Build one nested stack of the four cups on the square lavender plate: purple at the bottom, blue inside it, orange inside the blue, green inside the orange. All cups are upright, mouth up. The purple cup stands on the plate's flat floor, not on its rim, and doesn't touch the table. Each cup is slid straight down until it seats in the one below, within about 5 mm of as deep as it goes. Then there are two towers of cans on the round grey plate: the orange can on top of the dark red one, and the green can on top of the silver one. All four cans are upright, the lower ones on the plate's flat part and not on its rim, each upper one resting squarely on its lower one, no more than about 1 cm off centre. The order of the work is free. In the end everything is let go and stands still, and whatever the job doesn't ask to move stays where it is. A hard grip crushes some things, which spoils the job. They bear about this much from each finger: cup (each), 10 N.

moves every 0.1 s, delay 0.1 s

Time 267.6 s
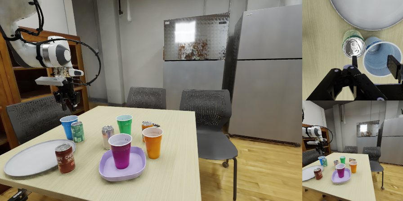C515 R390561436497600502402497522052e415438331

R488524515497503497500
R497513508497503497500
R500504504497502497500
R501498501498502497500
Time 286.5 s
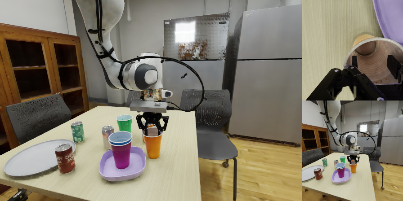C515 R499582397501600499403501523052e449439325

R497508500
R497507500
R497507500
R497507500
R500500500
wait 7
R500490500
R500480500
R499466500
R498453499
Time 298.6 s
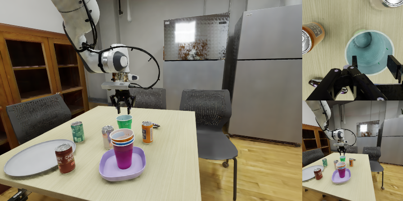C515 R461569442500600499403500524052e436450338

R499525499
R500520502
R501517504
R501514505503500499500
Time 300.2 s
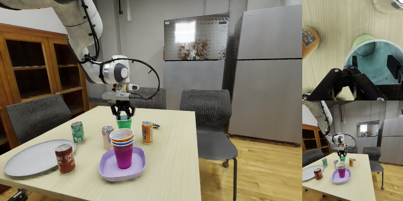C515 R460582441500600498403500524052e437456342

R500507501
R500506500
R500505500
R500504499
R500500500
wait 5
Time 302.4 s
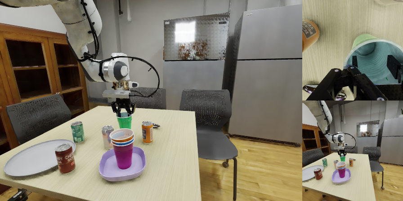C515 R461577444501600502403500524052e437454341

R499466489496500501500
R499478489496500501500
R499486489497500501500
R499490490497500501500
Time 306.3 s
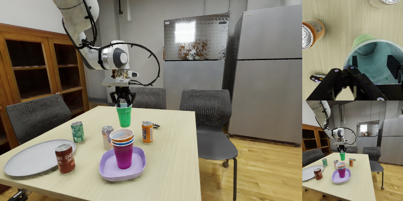C515 R461563443500600501403500524052e436447336

R503420456
R505430435497500501500
R505443418496500501500
R506462404496500501500
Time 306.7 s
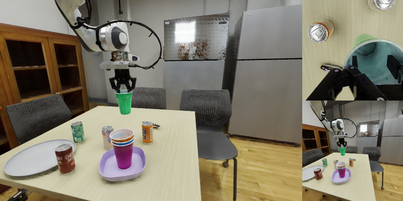C515 R464543438501600502403500524052e435436327

R505476396496500501500
R505487393
R506493394
R505498398
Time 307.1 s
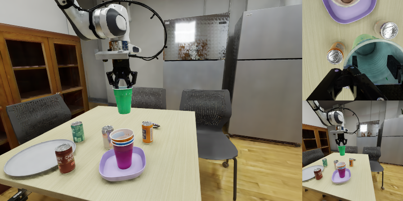C515 R467536415500600498403500524052e433423311

R505500402
R503503416
R501506429
R499509451
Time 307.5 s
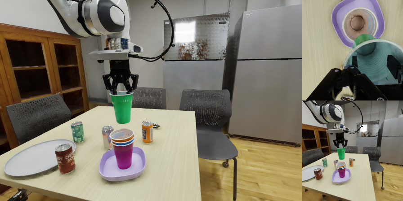C515 R469537391499600497403500524052e430416296

R497511468
R497507481
R498503487
R499507490
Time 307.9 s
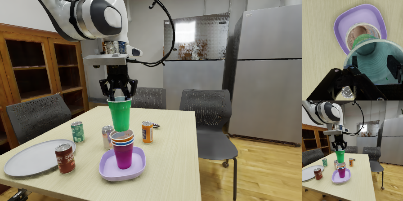C515 R469541383499600498403500524052e429415290

R500514491
R500528492
R501541493
R502550494
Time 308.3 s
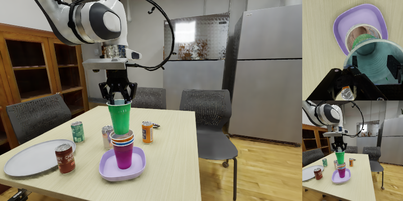C515 R469545383500600499403500524052e429415292

R502554495
R502551496
R502547496
R502538496
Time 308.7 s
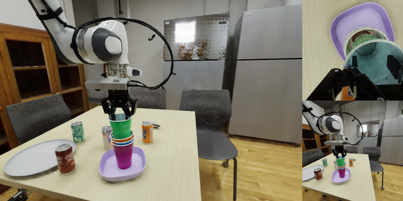C515 R469560383500600498403501523052e433418301

R502531496
R502522496
R502516497
R502510497501501501488
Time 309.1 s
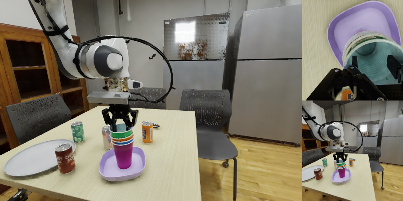C515 R469569382500600498403501523052e435422307

R502505497501501501488
R502502497501501501489
R502500497
R502500497
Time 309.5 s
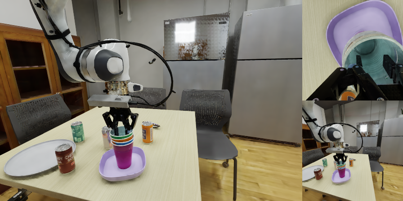C515 R469571382500600499403500523040e436423309

R500500500500500500500
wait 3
R500492500
R500485500
R500466499
R499449497
R495442494
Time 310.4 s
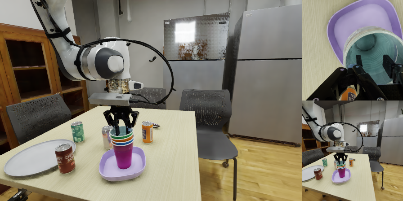C515 R470569384500600500403501523039e435422307

R492441491
R473455487
R455470484
R433483480498501500539
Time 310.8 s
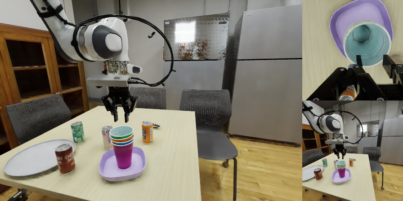C515 R467554385500600501402500522039e431417299

R419491476498502500539
R413494474498503500536
R414494474499503499526
R418501475500503499517
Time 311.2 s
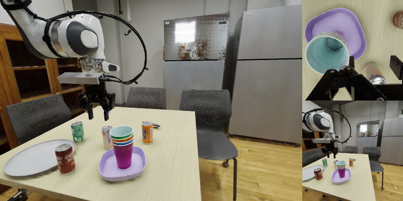C515 R444553383499600499402499521065e426415294

R422509477501503499508
R434525479501504499500
R444538482501504499500
R464545486501504499500
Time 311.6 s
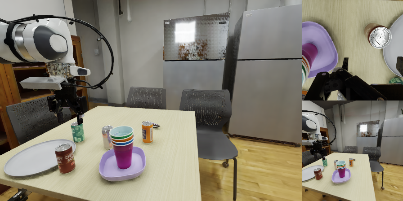C515 R418558379499600500402499521078e421415293

R479548490500503499500
R491540494
R497531496
R499517498
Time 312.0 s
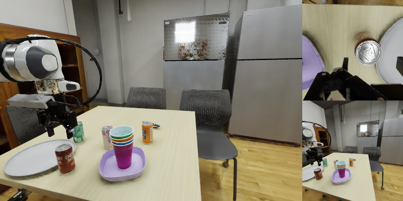C515 R412569377499600500402499522078e420417300

R501507500
R502501501
R503499501
R503499500
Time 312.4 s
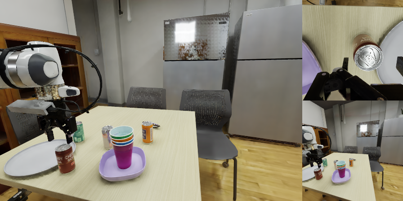C515 R412572377499600500403499522078e421419304

R503499499
hold
hold
hold
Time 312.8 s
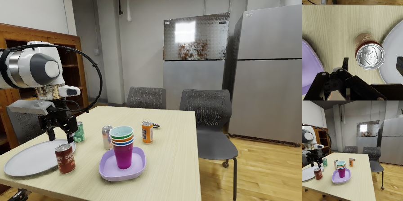C515 R413572377500600500403500524078e421419304

hold
hold
hold
hold
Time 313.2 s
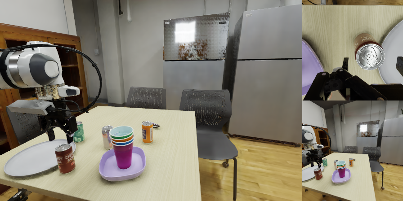C515 R412572377500600500403500524078e421419304

R500508500
R499517501
R499527501
R498536501
R498535502
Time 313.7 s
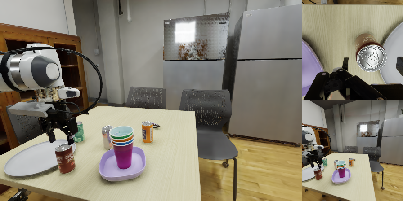C515 R413575377501600500403501524078e421420306

R498531503
R498521505
R498513506
R498508505
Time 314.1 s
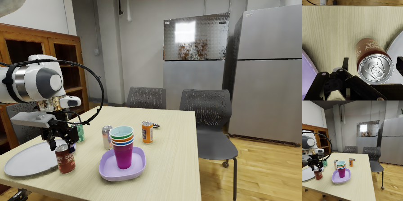C515 R413583376501600499403501524078e421423313

R499505505
R499504503
R500503502
R500502501
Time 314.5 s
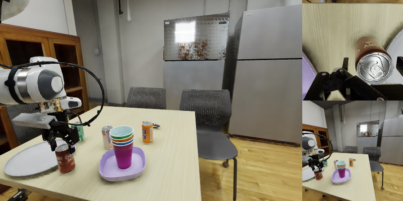C515 R412583377500600500403500524078e421424315

hold
R500500499500500500460
R500500499500500500460
R500499499500500500460
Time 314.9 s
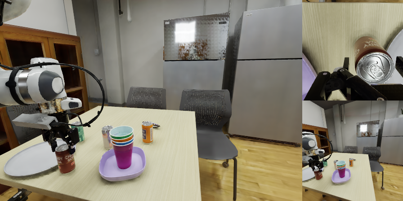C515 R412584377500600500403500524070e421425315

R500499499500500500460
R500500499500500500460
R500500499500500500460
R500499499500500500460
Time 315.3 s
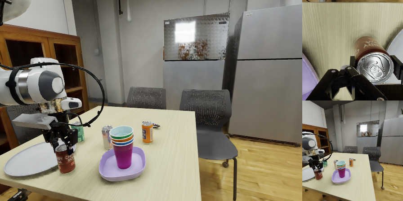C515 R412584377500600500403500524059e421424315

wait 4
R500491499
R500482499
R493463500
R486445501
R464442503
R446444506
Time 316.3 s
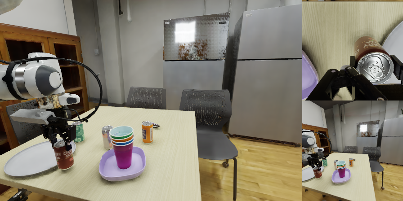C515 R410578379500600500403500524059e420422311

R430460508
R419475509
R417493511
R420506513
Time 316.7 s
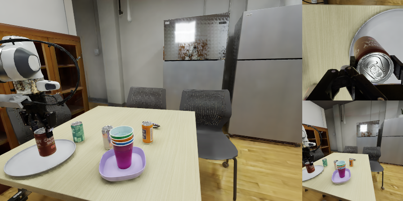C515 R390567382500600502403500523059e415419305

R438522513497501500490
R455535513497501500490
R475535511497501500490
R488531511
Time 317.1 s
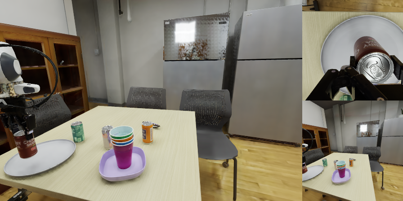C515 R371572383500600501403500524059e410423311

R496522511
R498514510
R497509508
R496506507
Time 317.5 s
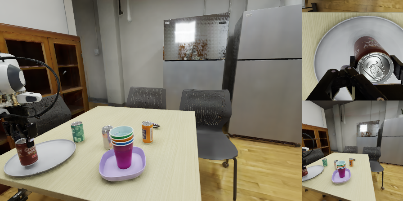C515 R370580384500600499403500524059e408428318

R495504506
R496504506
R497503506
R497502506
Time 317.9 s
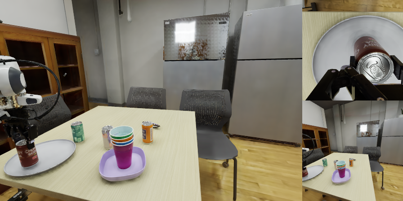C515 R370581384500600499403500524059e408429320

R497501506
R497500506
R497499506
R497499506
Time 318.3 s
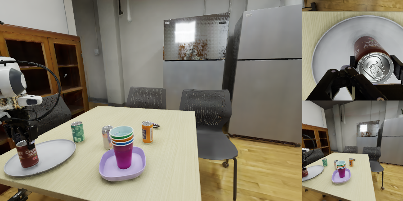C515 R370582385500600499403500524059e408429320

R497499505
R498500503
hold
hold
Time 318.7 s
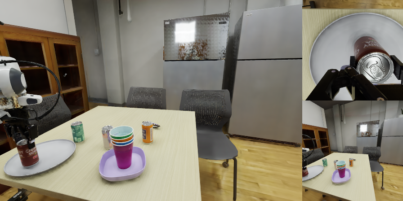C515 R369582386500600500403500524059e407430321

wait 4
R500500499
R500502499
R500503499
R500504499
R500504500
R500504500
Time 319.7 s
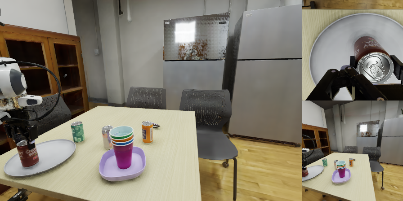C515 R369583386500600500403500524059e407430321

R500503501
R499502501
R499502501500500500519
R499502501500500500519
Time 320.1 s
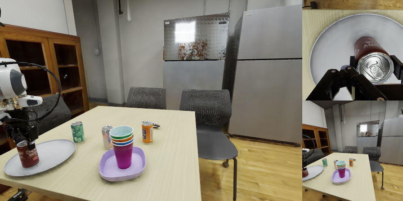C515 R369583386500600499403500524059e407430321

R499502501500500500519
R500503500500500500513
R500503499
R500503499
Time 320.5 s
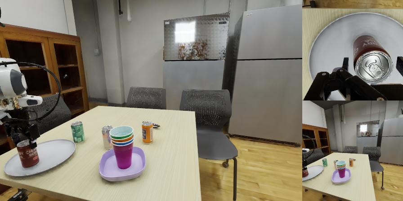C515 R369583386500600500403500524078e407430322

hold
hold
hold
hold
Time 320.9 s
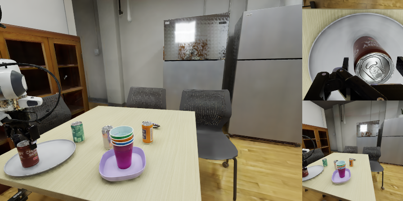C515 R369584386500600500403500524078e407430322

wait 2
R501490499
R501481499
R503456500
R506432499
R521419502
R537414505
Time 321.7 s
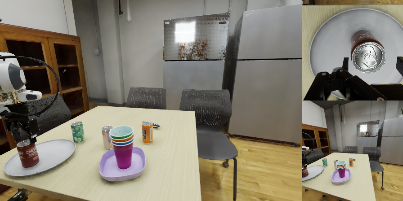C515 R369575389500600501403500525078e408427317

R561434511
R576456514498498500500
R585479517497498501500
R587493519496498501500
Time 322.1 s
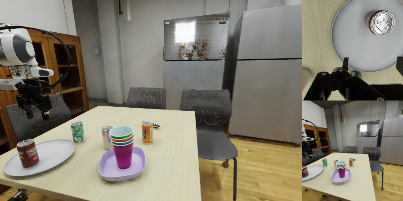C515 R385556396501600503403500526078e414420306

R586499521496498501500
R582500525496498502500
R578505528496497502500
R577510530496497503500
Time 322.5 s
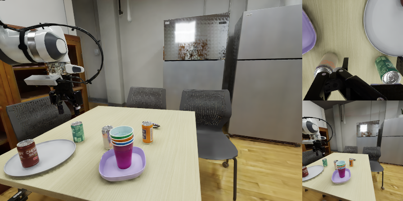C515 R413555404503600503404502526078e421420307

R572521530496497503500
R568531530496498503500
R551540524497498503500
R535546519497498504500
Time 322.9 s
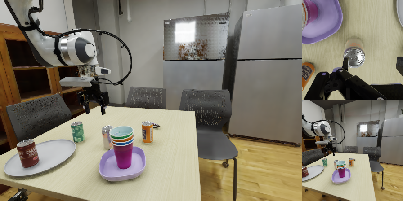C515 R437560412503600502404503526078e427425315

R516540513498497504500
R505532510499497503500
R499518507500498503500
R498507505500498503500
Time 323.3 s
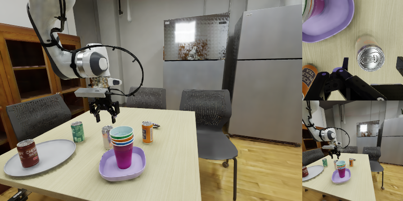C515 R444572415502600499403502526078e432432324

R499500503500498502500
R499498502501498502500
R498498501500498502500
R498499500500498502500
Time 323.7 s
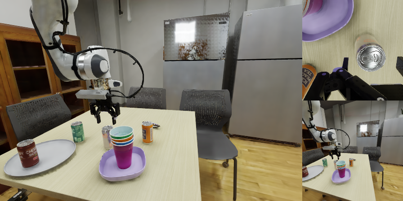C515 R444573416502600500403502526078e432433325

R498499499
R498499499
hold
hold
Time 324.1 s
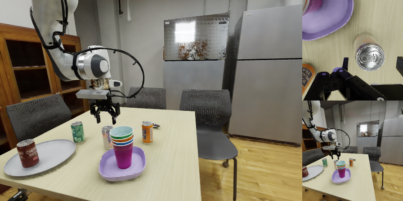C515 R444573416501600500403501524078e432433325

hold
hold
hold
hold
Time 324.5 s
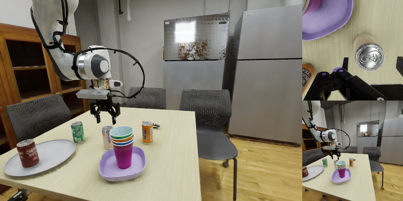C515 R444573416500600500403500524078e432433325

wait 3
R500500500
R501501501
R501509502
R501517503
R501527503
R501535505
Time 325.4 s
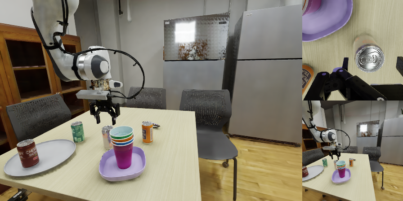C515 R444574415500600499403500524078e433434326

R502534507
R503530508
R504521509
R504512509
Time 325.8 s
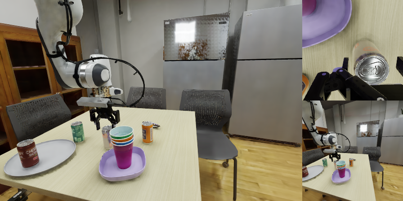C515 R443582415499600498403499524078e433438329

R504507509
R504504508
R504504507
R504505506
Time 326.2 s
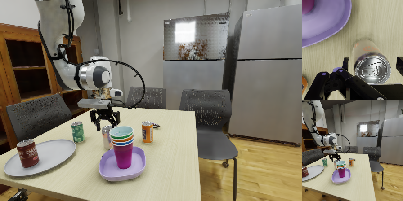C515 R443583415499600498403499524078e434439331

R504505505502500499460
R504504503501500499460
R503503502500500499460
R502501501500499499460
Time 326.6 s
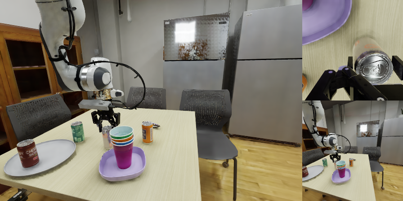C515 R444584417499600500403499525062e434440331

R500500500500499499460
R500500500500500499460
R500500499500500499460
hold
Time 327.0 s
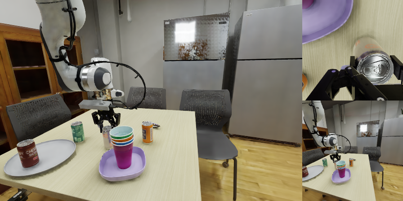C515 R444584417500600500403500524058e434440331

hold
hold
hold
R500492499
